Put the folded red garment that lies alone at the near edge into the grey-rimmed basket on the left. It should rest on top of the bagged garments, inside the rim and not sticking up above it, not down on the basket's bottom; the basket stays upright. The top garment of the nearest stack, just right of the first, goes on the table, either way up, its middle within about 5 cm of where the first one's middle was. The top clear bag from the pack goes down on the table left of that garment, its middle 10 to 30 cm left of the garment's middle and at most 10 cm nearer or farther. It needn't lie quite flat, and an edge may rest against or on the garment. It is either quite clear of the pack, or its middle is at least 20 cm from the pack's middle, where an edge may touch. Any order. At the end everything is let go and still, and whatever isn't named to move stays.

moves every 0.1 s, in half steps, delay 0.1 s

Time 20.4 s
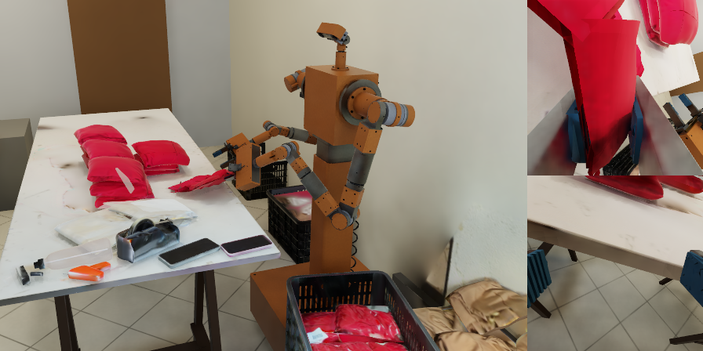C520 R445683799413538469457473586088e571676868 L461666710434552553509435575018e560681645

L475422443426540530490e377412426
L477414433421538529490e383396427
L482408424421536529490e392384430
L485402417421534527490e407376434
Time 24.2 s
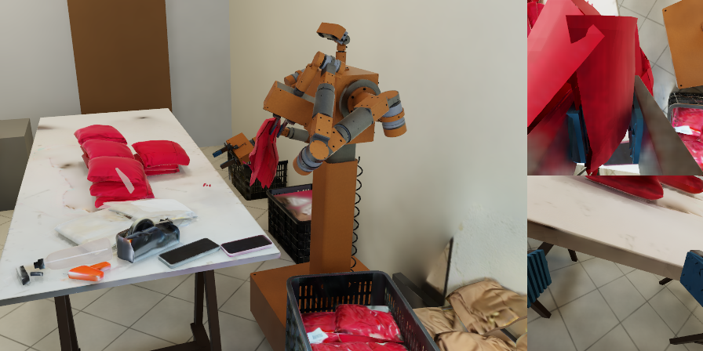C520 R445683799413538469457473586088e571676868 L506612659457585529590541513018e534606586

L499508492499498494490e504504497
L499534470497492480490e518514487
L505566443494486464490e536528472
L517596418494482448490e553540461
L537616401496478434490e570546455
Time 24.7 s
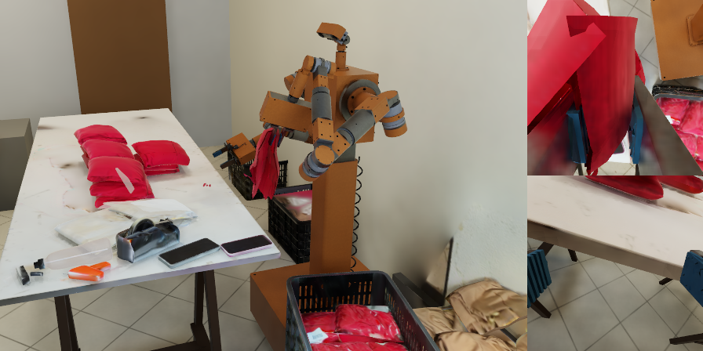C520 R445683799413538469457473586088e571676868 L507625648477595523596519521018e542611580

L563628387498476423490e584546452
L590632378499474415490e593542451
L614624379502472411490e600534454
L634606386506470412490e605526457
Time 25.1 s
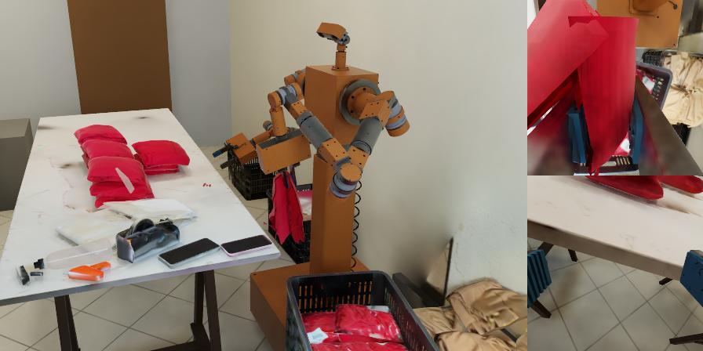C520 R445683799413538469457473586088e571676868 L526652622534591523583460538018e560619571

L648586396511466415490e606514463
L651564407512466421490e602504468
L643542419511466429490e589496474
L627522433511468440490e576490480
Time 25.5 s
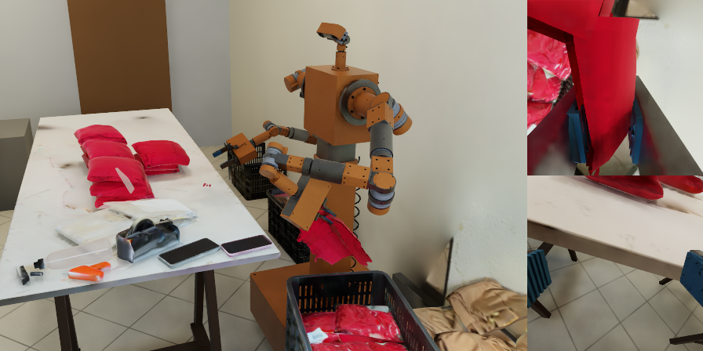C520 R445683799413538469457473586088e571676868 L558667602571555543534419548018e580621564

L605510447509472452490e561486486
L577502464505478465490e543488491
L544500481503488481490e523492494
L515500494501496494490e508496499
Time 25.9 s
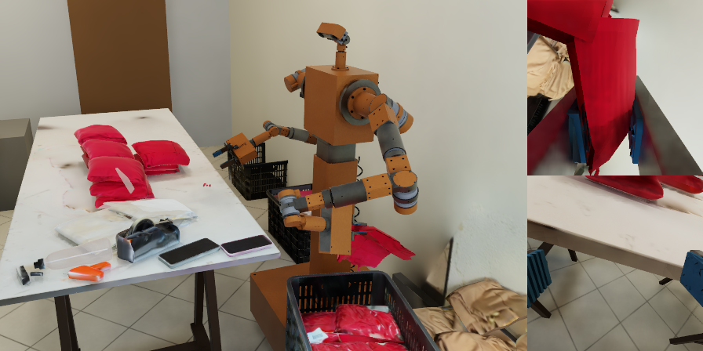C520 R445683799413538469457473586088e571676868 L574668594575534556505412547018e591620561

hold
hold
hold
hold
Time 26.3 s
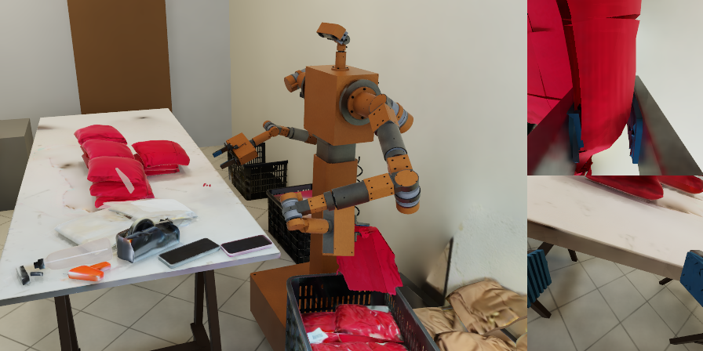C520 R445683799413538469457473586088e571676868 L575668593575533557503412547018e592619561

hold
hold
hold
hold
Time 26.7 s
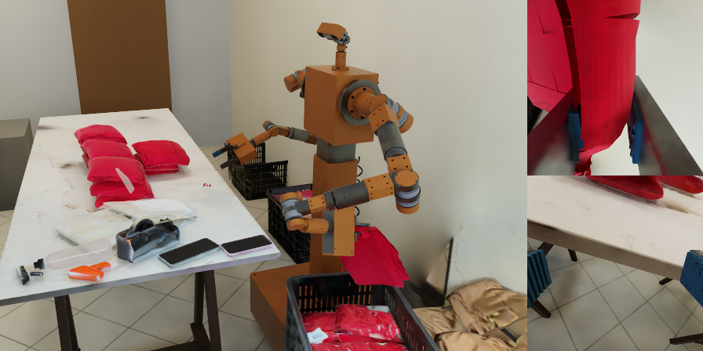C520 R445683799413538469457473586088e571676868 L575668593575533557503412547018e592619561

hold
hold
hold
hold
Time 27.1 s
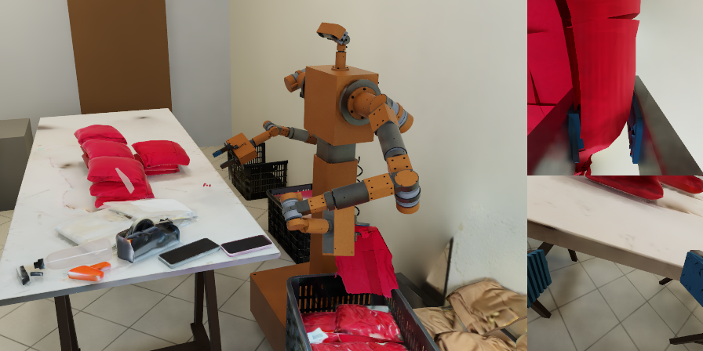C520 R445683799413538469457473586088e571676868 L575668593575533557503412547018e592619561

hold
hold
hold
hold
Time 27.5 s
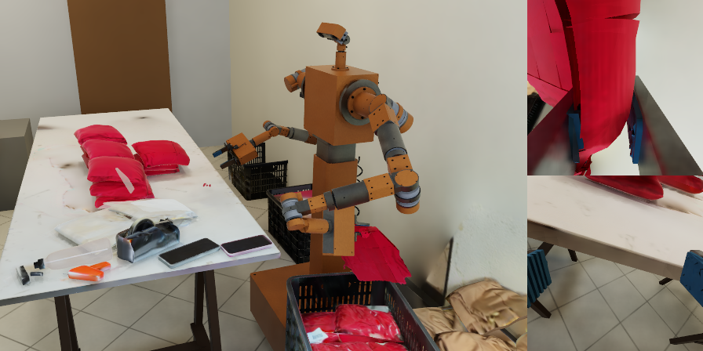C520 R445683799413538469457473586088e571676868 L575668593575533557503412547018e592619561

hold
hold
hold
hold
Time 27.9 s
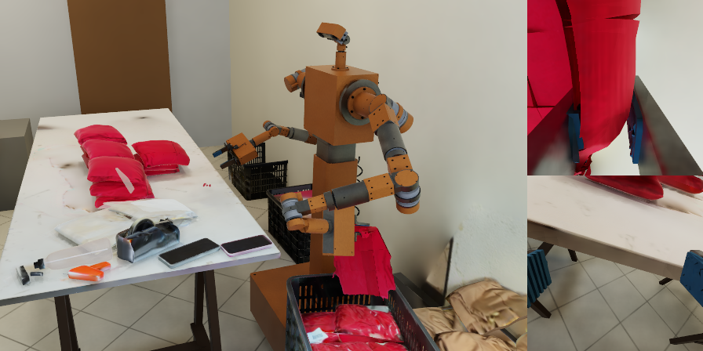C520 R445683799413538469457473586088e571676868 L575668593575533557503412547018e592619561

hold
hold
hold
hold
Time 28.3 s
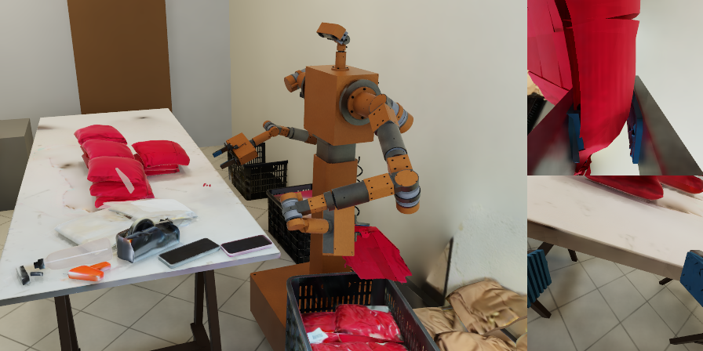C520 R445683799413538469457473586088e571676868 L575668593575533557503412547018e592619561

hold
hold
hold
hold
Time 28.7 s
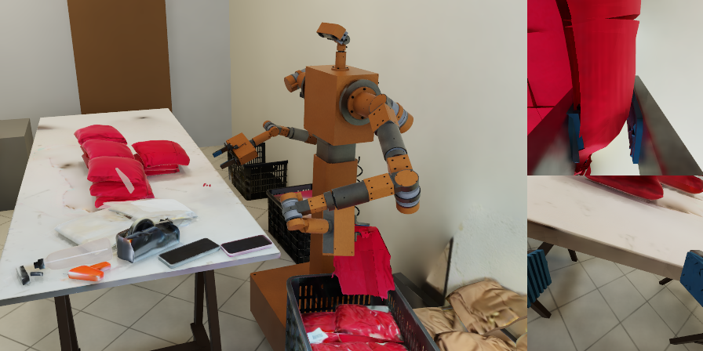C520 R445683799413538469457473586088e571676868 L575668593575533557503412547018e592619561

hold
hold
hold
hold
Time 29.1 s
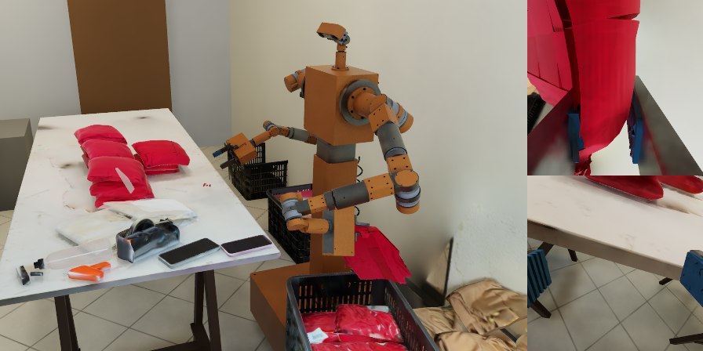C520 R445683799413538469457473586088e571676868 L575668593575533557503412547018e592619561

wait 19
L498508502500498502490e502504500
L495528507499492506490e511510502
L490556514496484511490e519520503
L486580516494476515490e529528506
L484600513493470519490e540532508
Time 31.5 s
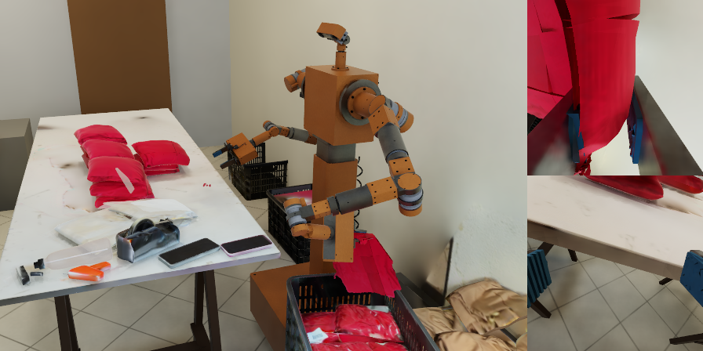C520 R445683799413538469457473586088e571676868 L573677596567539563504413549018e595622562

L485616504487468522490e546534511
L486626490481466523490e555534514
L490630473477464524490e559532515
L497632456473466524490e563528516
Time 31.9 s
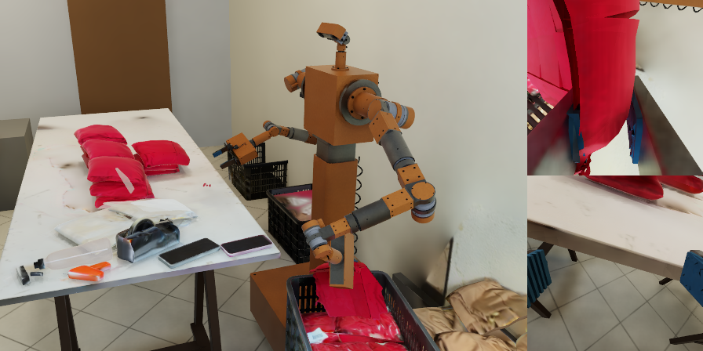C520 R445683799413538469457473586088e571676868 L567707594535560571506422563018e608630564

L506626434469468523490e566522518
L517616416465472522490e566516518
L529602404463476520490e566510518
L539584399462480516490e561504517
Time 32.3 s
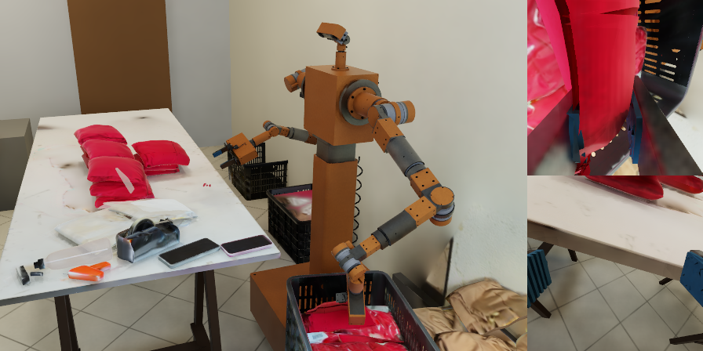C520 R445683799413538469457473586088e571676868 L569733576507582557503443582017e622633568

L545566398464486514490e553500516
L546548404467490511490e545496513
L540534417473494508490e536494511
L531520438481496505490e526496508
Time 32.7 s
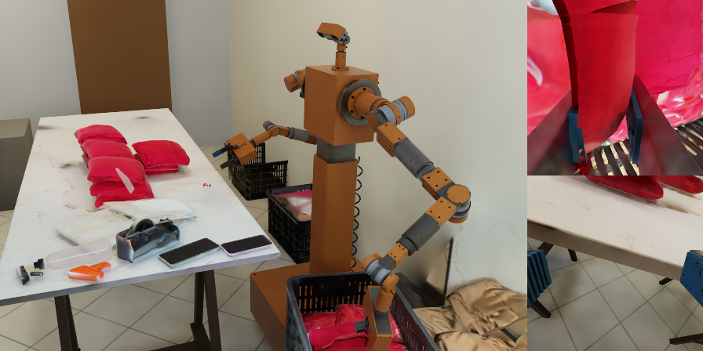C520 R445683799413538469457473586088e571676868 L576744557495593537500463593018e631633571

L519510467488498502490e515496506
L508504489e506498501
hold
hold
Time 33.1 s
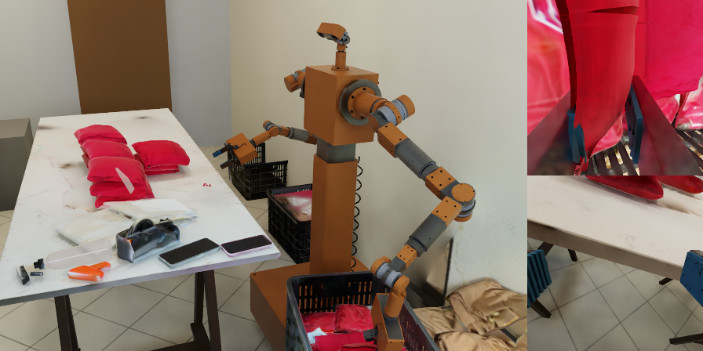C520 R445683799413538469457473586088e571676868 L580746550493595530499470595018e634633572

hold
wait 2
L501496496500500500514
L501494494500500500507
L501492492500500500526
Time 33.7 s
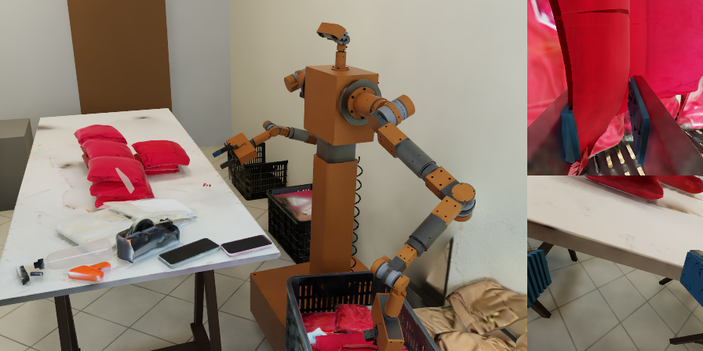C520 R445683799413538469457473586088e571676868 L580745549493595529499471596024e634632571

L501492492500500500521
L501460484500500500515
L502430477
L506418471
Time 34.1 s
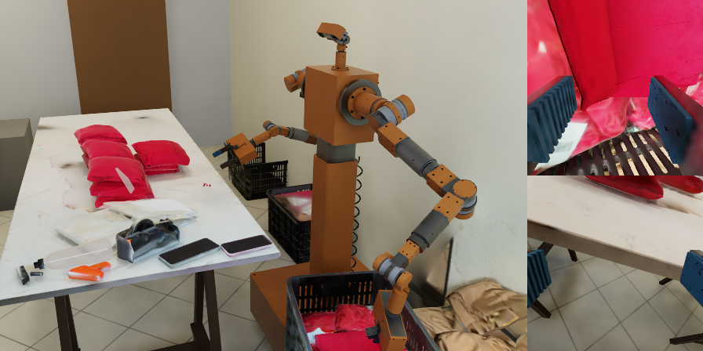C520 R445683799413538469457473586088e571676868 L580737545493595529499471596050e635627570

L506416473
L504452485
L504492497
hold
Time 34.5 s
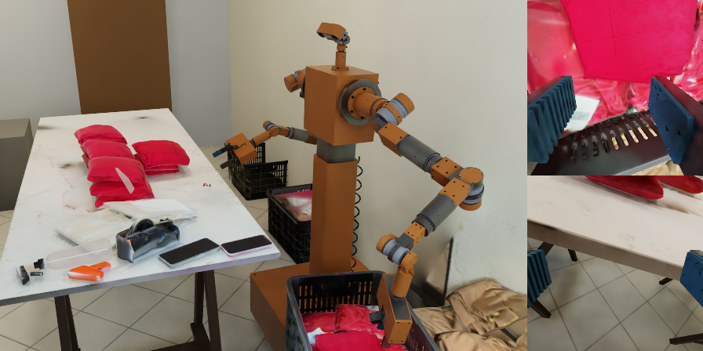C520 R445683799413538469457473586088e571676868 L581725541493596528500472596050e637620568

hold
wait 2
L497500505e498502500
L484498517502502500500e496504499
L467496534506506501500e488510498
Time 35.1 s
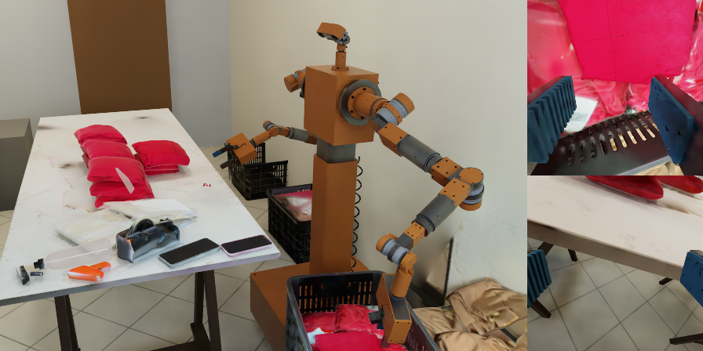C520 R445683799413538469457473586088e571676868 L580725543494595529500470596050e636621568

L449492551508508501500e481514497
L435486563508510501500e477518496
L422480573509512503500e471520494
L412470583509516503500e463520494
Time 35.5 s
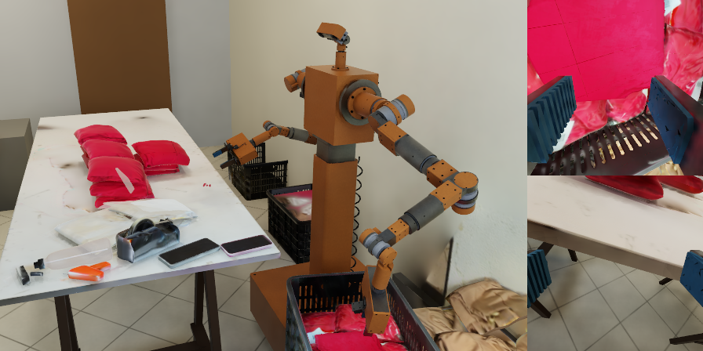C520 R445683799413538469457473586088e571676868 L567723557496593536507464593050e631624567

L407460590507520503500e454520491
L403448592503522504500e446518490
L403438592501524504500e438514490
L405428590497526505500e431508489
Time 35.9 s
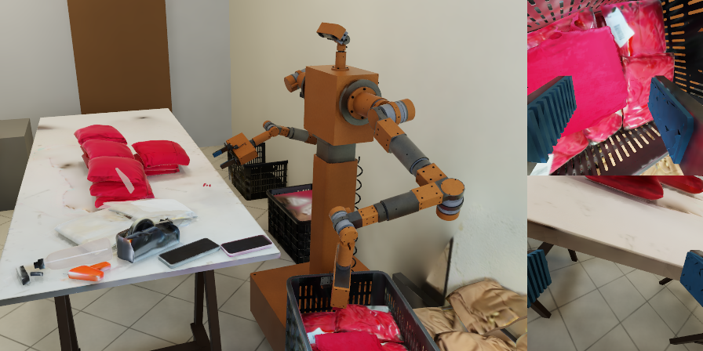C520 R445683799413538469457473586088e571676868 L550714575501592539520461590050e622627566

L410418585491528507500e427500487
L417410578487528508500e423490488
L426406570483528509500e421484488
L435402563480526513500e423476490
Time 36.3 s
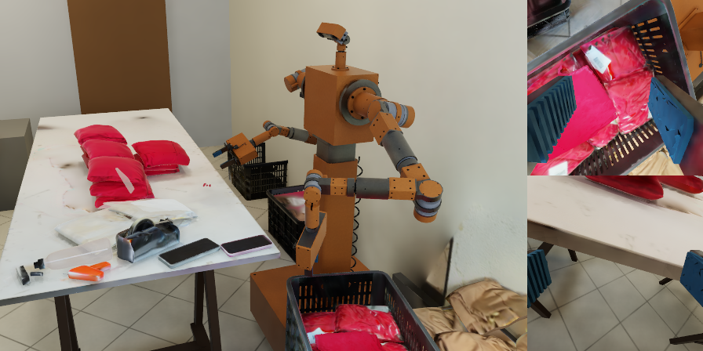C520 R445683799413538469457473586088e571676868 L533697593506595531540469586050e606627563

L446402553478524514500e427466489
L454406544476522514500e428460491
L461408536474520516500e434456494
L470414529476518516500e443454495
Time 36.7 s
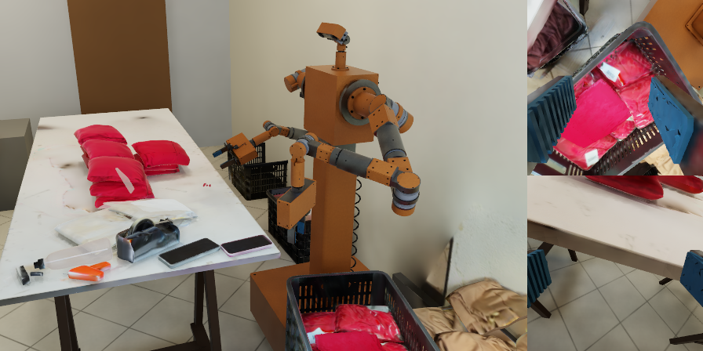C520 R445683799413538469457473586088e571676868 L522674604500599511558492581050e590619561

L477424524478514516500e451454498
L484434517480512513500e459458498
L490446512483510511500e468464501
L491462507487506510500e478474501
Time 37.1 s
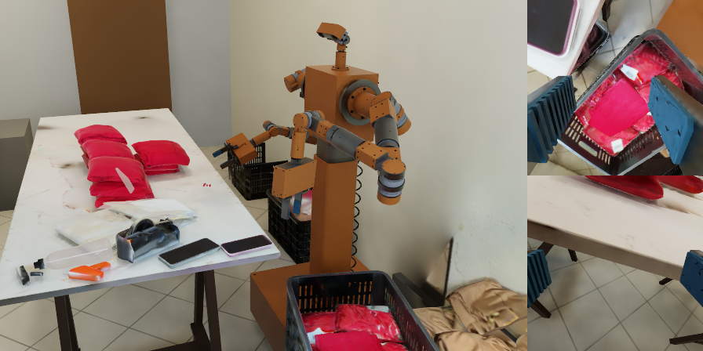C520 R445683799413538469457473586088e571676868 L519662608491600497565507576050e581611561

L495478505493502505500e488486500
L498492502e496494501
hold
hold
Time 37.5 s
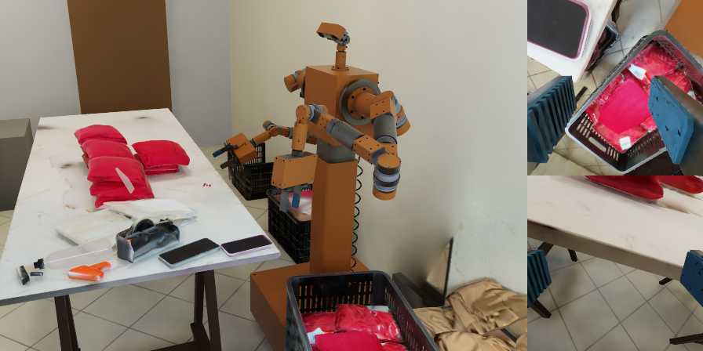C520 R445683799413538469457473586088e571676868 L518658609488599493565513575050e578608561

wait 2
L490500502500500502500e498502500
L462502506503494506500e483510507
L429502509508488511500e464520514
L397504516510484515500e445528523
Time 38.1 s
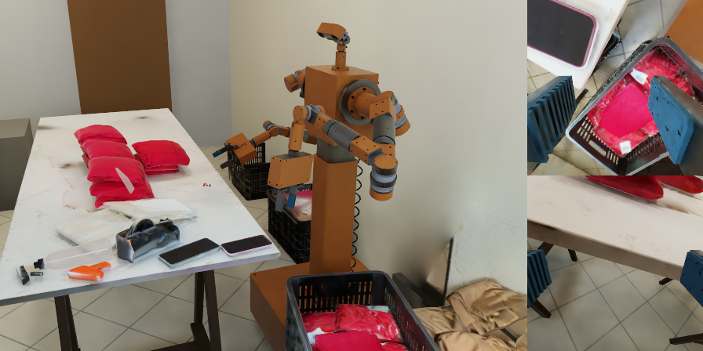C520 R445683799413538469457473586088e571676868 L509658610484599495562514577050e573610563

L370504523513480516500e426534534
L351506530515476516500e412538544
L340504535515474518500e404538556
L333504543515472518500e399536567
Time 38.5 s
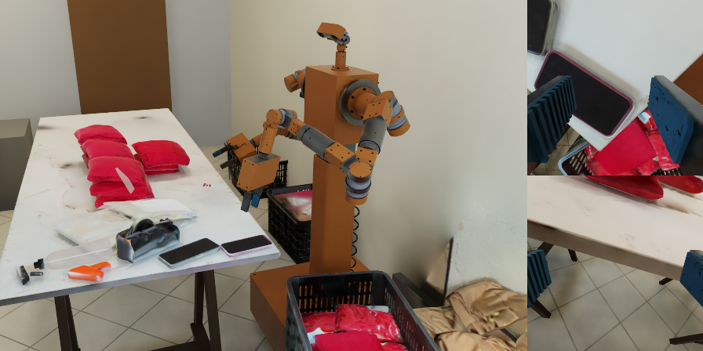C520 R445683799413538469457473586088e571676868 L482659614473596500547513588050e559617570

L334506551515472516500e397534579
L339508558514474514500e401530589
L350512564514474512500e406524596
L363514570514476510500e413518601
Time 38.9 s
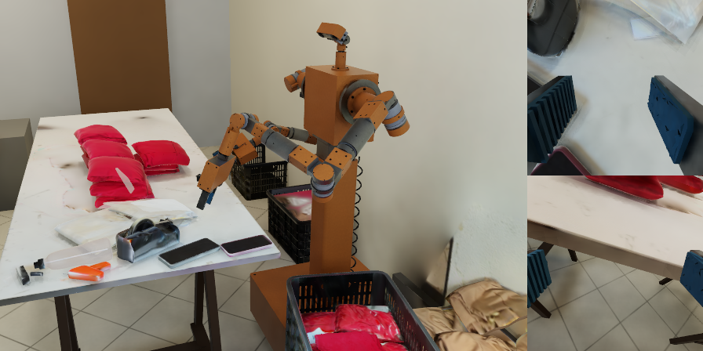C520 R445683799413538469457473586088e571676868 L446661624461592502525508597050e538623588

L380516574511478508500e421512604
L398514575507480507500e433506600
L416516572505484503500e442500596
L434516567504488501500e455498586
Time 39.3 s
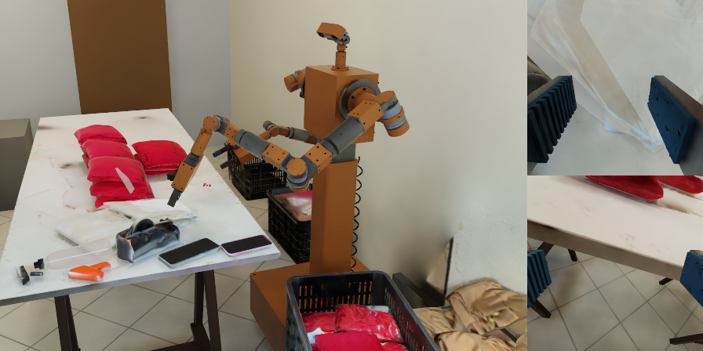C520 R445683799413538469457473586088e571676868 L419665640455589501506502600050e521626610

L450512558504490501500e467496570
L466508544502494502500e478498550
L482504525e488498528
L495502509e497500509
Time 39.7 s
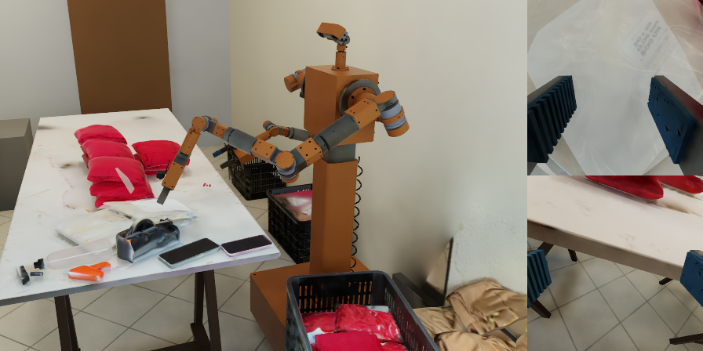C520 R445683799413538469457473586088e571676868 L411667650454589500501500600050e515625622

hold
hold
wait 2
L501512504500498500472
L499526506500498500472
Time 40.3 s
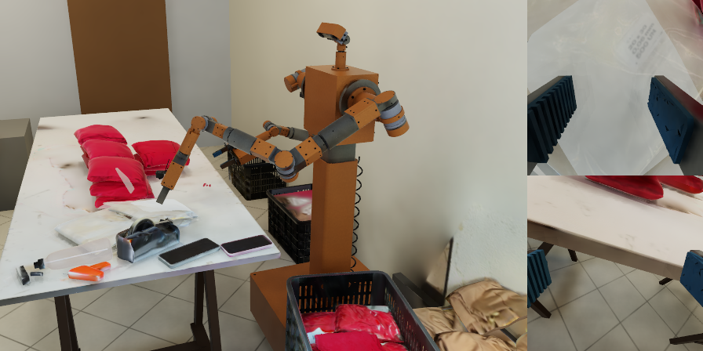C520 R445683799413538469457473586088e571676868 L410667650454589500500501600045e515625623

L499530508500500500460
L501530506500500500472
L502530502500500500484
L502530502e506526513
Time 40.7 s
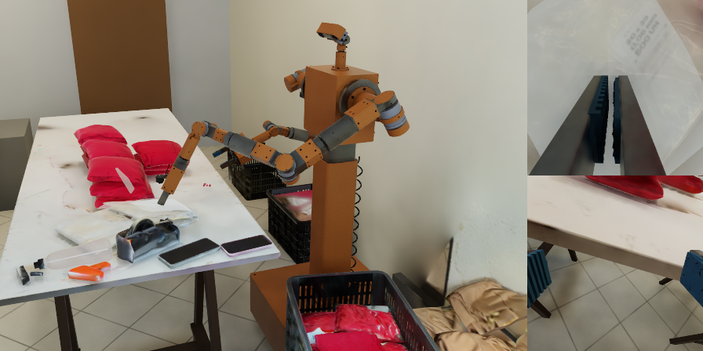C520 R445683799413538469457473586088e571676868 L410672650452588499500501600000e516629625

L523520519e511536508
L546510537
L553510538
L551510541
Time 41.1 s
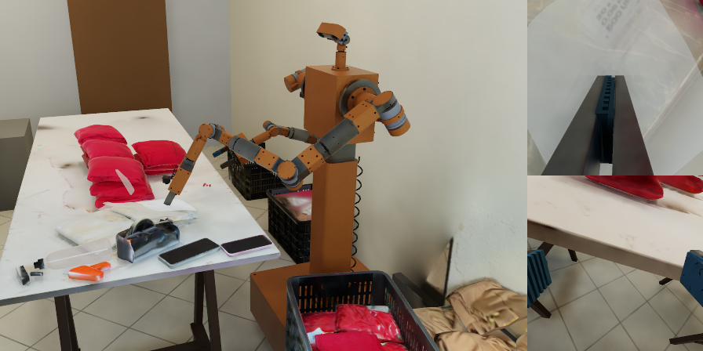C520 R445683799413538469457473586088e571676868 L416675657452588500500500600000e518635626

L548518537
L548526535
L548526535e525552518
L548526537e524552525
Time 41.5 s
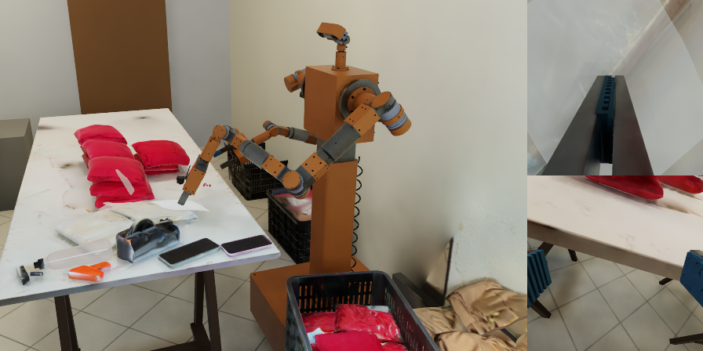C520 R445683799413538469457473586088e571676868 L427678664451587499500501600000e523644626

L551524543
L553520540
L555518538
L553516538e526546534
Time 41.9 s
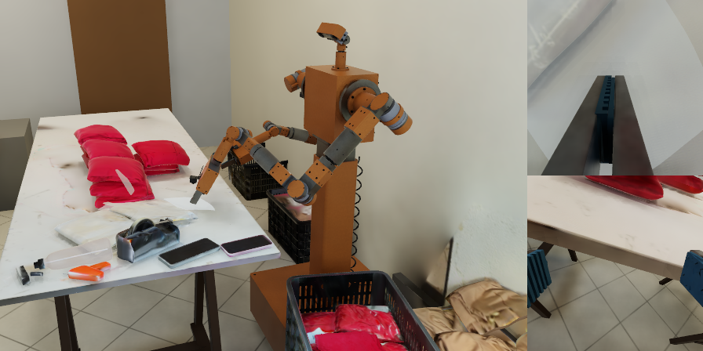C520 R445683799413538469457473586088e571676868 L437680673451587500500500600000e527653631

L553516542e527548544
L554514544
L549506539
L544506534
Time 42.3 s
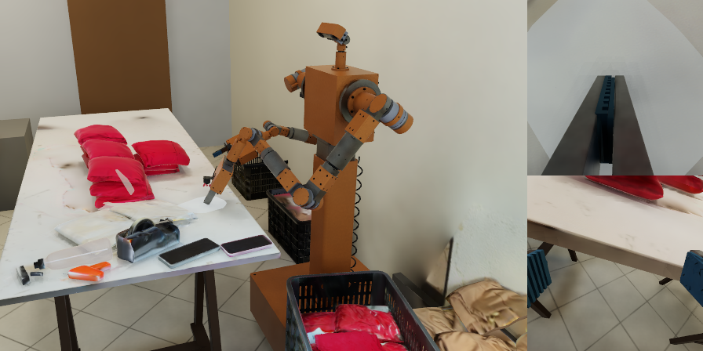C520 R445683799413538469457473586088e571676868 L447683679451587499499501600000e532660636

L534506525e521532541
L516472514e503514544
L507442509
L501462504
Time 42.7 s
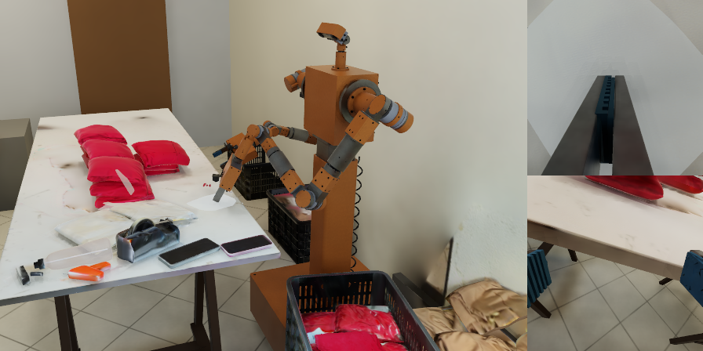C520 R445683799413538469457473586088e571676868 L454681683454589499499501600000e534664642

L496488503
hold
hold
L509492494e500500498
L531468481e501502496
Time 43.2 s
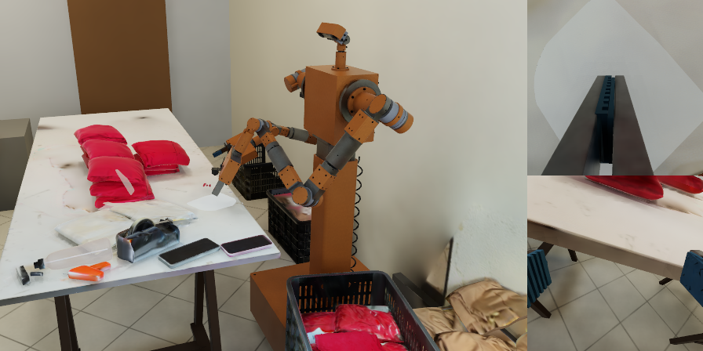C520 R445683799413538469457473586088e571676868 L454676683453588499499501600000e532661643

L558444467502500500500e505504495
L580432453e507506495
L596432440e507506493
L601440433e509506493
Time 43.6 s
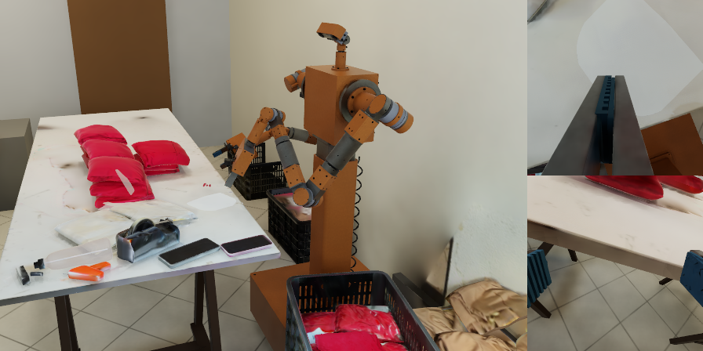C520 R445683799413538469457473586088e571676868 L471662674453588500500500600000e532662642

L593454433e507506495
L574468446e505504495
L546482469e503502495
L516494487e502500498
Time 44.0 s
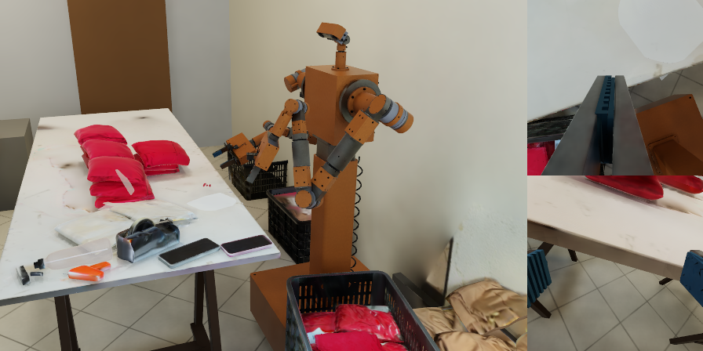C520 R445683799413538469457473586088e571676868 L488654662453588500500499600000e534663641

hold
hold
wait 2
R496498499496504499500e500506490
R485494492483512497500e502520459
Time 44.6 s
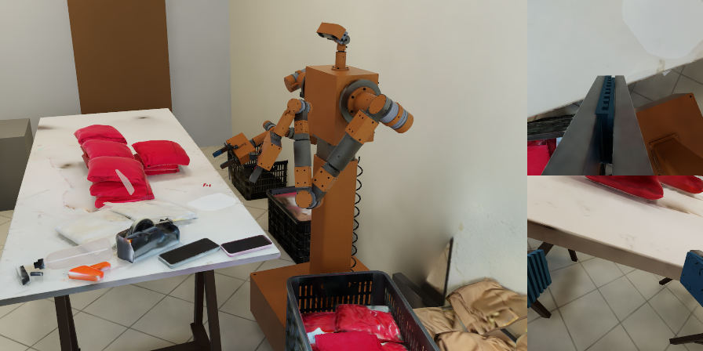C520 R445684799413538469458474587088e571676866 L488654661453588500500499600000e534663641

R469486483465522495500e501536419
R457480472450530494500e497544381
R453476461440534491500e492544349
R451472449431536489500e487534328
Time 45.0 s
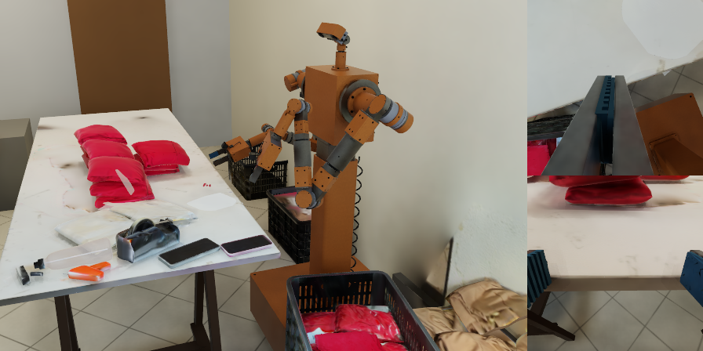C520 R437680794409533476477509597088e570683842 L488654661453588500500499600000e534663641

R454472438425536486500e481518315
R460468427423534484500e481498313
R467468418426528483500e480480323
R474466415433522484500e483466343
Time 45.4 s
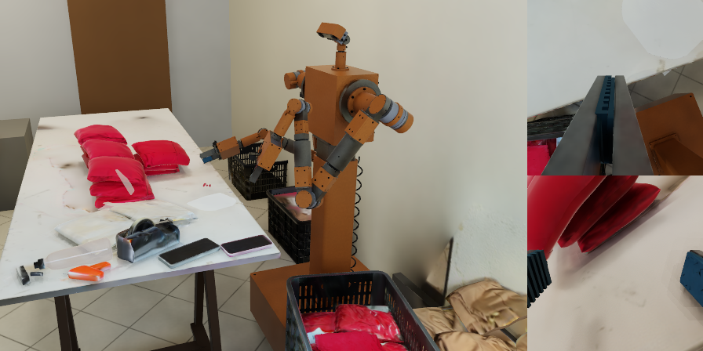C520 R429675782407533481503556583088e567686810 L488654661453588500500499600000e534663641

R484468424443518487500e488460372
R488472439456512491500e491464406
R494482460475506494500e494476446
R498494484491502497500e497492480
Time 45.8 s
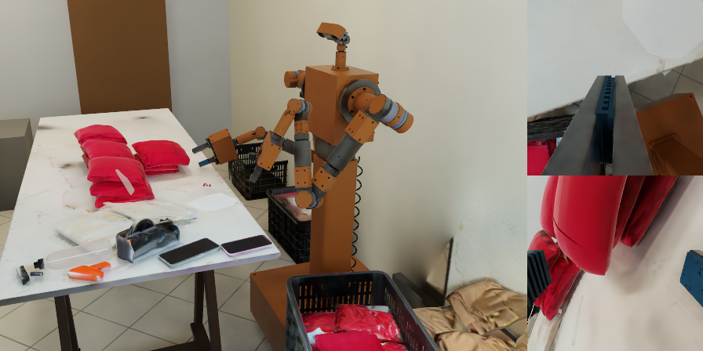C520 R426669767408534479518583553088e565679785 L488654661453588500500499600000e534663641

hold
hold
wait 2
R489498498
R477498496
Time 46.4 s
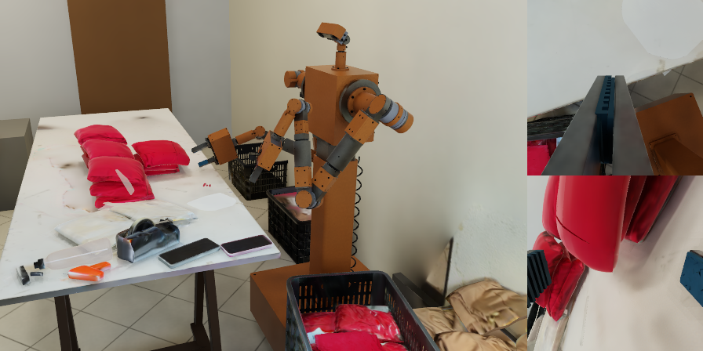C520 R425669766408534479518583552088e563679783 L488654661453588500500499600000e534663641

R473498494e463514512
R473498494e462518516
R473496494
R475496494
